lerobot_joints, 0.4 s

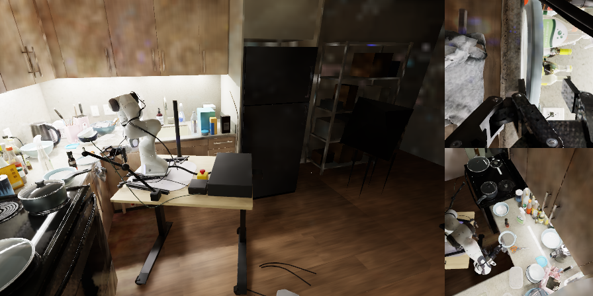R joints -39 51 -11 -119 89 79 -80, 481 -165 19, 68 73 2, -4 1 100, 46. Camera -669 1399 792, 8 -92 -39, -100 -9 0
{"j1.pos": -39.3, "j2.pos": 50.9, "j3.pos": -11.0, "j4.pos": -118.9, "j5.pos": 89.2, "j6.pos": 79.4, "j7.pos": -80.2, "grip.pos": 52}

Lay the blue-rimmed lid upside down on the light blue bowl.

{"j1.pos": -38.6, "j2.pos": 51.9, "j3.pos": -11.0, "j4.pos": -118.1, "j5.pos": 88.8, "j6.pos": 80.1, "j7.pos": -78.6, "grip.pos": 0}
